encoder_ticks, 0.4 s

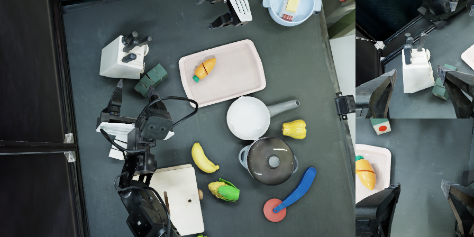R joints 28 -18 55 -37 72 125, 34 -273 103, 61 7 -79, 20 -98 6, 60. L joints 34 24 7 77 -40 -30, 221 -96 182, -12 -95 -29, -85 25 -47, 60. Camera 152 42 776, -2 -10 -99, -99 15 0
2363,1848,2676,1624,2862,3465,60,2432,2325,2130,2930,1588,1704,60

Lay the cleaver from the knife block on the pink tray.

2370,1841,2677,1628,2868,3469,60,2434,2327,2097,2940,1594,1692,60
